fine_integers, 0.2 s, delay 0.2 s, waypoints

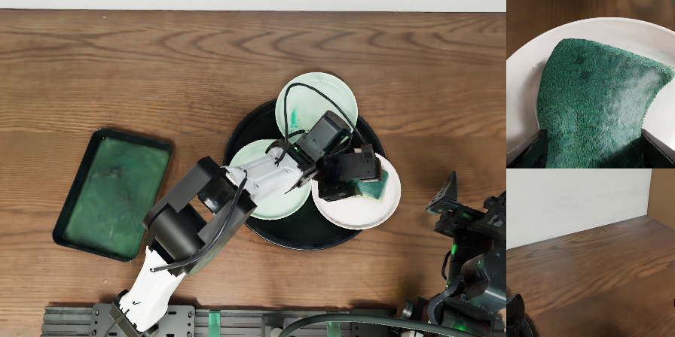R 226 -338 224, 93 -34 -16, -35 -93 -5, 96. L 291 -176 45, -4 -73 -68, -100 4 3, 54. Camera 25 31 899, 32 1 -95, 2 -100 -1
22632,-33823,22351,22064,-4491,18979,9560,29057,-17610,4538,17009,-17430,7165,5350

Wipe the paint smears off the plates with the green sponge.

22615,-33836,22273,22088,-4446,19011,9560,30057,-17592,3738,16029,-18602,6105,3666
